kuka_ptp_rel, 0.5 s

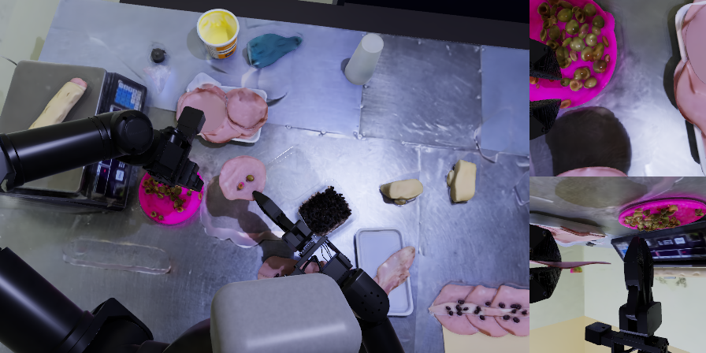R joints 17 -22 24 -122 79 -21 4, 356 69 108, 61 79 -1, 0 0 100, 4. L joints 47 132 31 -112 157 42 41, 367 245 69, 3 -1 -100, -21 -98 0, 20. Camera 154 20 991, 28 4 -96, 14 -99 0

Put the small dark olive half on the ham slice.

R: GRIP(0.0)
L: PTP_REL {A1 1.62, A2 -1.04, A3 -0.47, A4 -0.21, A5 -0.19, A6 -1.87, A7 0.89}
L: GRIP(20.9)
